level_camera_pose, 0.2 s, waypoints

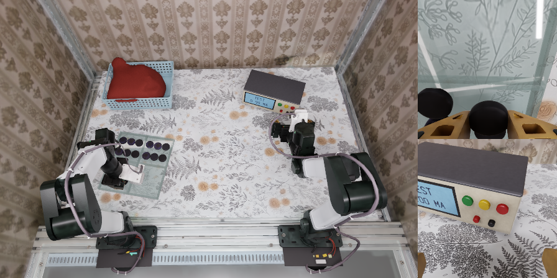R 275 852 551, 3 36 93, 100 -1 -3, 93. L -349 914 351, 0 100 -1, -12 -1 -99, 28. Camera 944, -3 87 49, 100 4 0
R569713388503536593600499497093 L413729338500600499488499401028

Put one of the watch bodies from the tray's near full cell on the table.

L413722337500600500488500401019
